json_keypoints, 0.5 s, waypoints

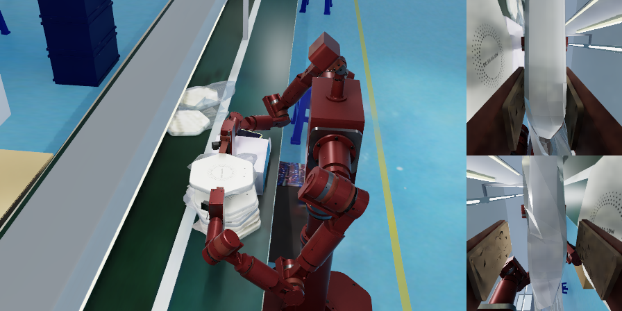R 376 16 228, 4 100 0, 1 0 -100, 45. L 352 223 228, 8 -100 0, 0 0 100, 20. Camera 122 1552 1300, 11 -82 -56, -99 -14 0
{"right": {"points": [371.5, -104.1, 228.8, 375.7, 15.9, 261.0, 376.1, 15.7, 195.8]}, "left": {"points": [342.6, 343.0, 228.3, 352.1, 223.3, 247.7, 352.1, 223.5, 207.9]}}

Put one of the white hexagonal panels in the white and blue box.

{"right": {"points": [370.9, -100.7, 228.9, 375.3, 19.3, 238.3, 375.4, 19.2, 217.9]}, "left": {"points": [342.8, 339.1, 228.8, 352.1, 219.4, 238.4, 352.1, 219.5, 218.4]}}
